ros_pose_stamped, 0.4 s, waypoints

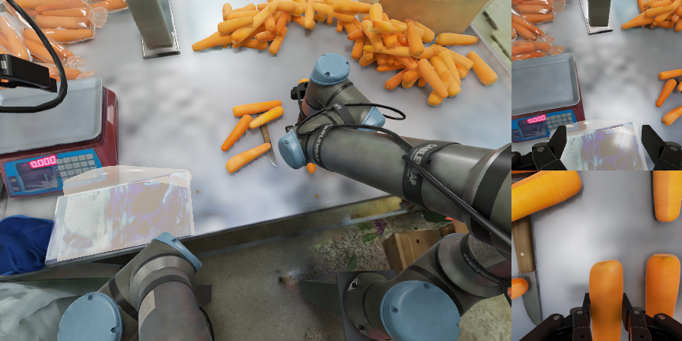R 478 -168 43, 3 0 -100, 16 -99 0, 36. L 373 364 431, 47 1 -88, 0 -100 -1, 87. Camera 76 1 752, 39 -1 -92, -3 -100 0
right_pose: {position: {x: 0.4776, y: -0.1680, z: 0.0428}, orientation: {x: -0.997, y: -0.080, z: -0.015, w: 0.001}}
right_gripper: {position: 0.0361}
left_pose: {position: {x: 0.3729, y: 0.3638, z: 0.4307}, orientation: {x: -0.970, y: 0.003, z: -0.243, w: 0.004}}
left_gripper: {position: 0.0872}

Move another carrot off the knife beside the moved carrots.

right_pose: {position: {x: 0.4771, y: -0.1697, z: 0.0419}, orientation: {x: -0.996, y: -0.085, z: -0.018, w: 0.000}}
right_gripper: {position: 0.0005}
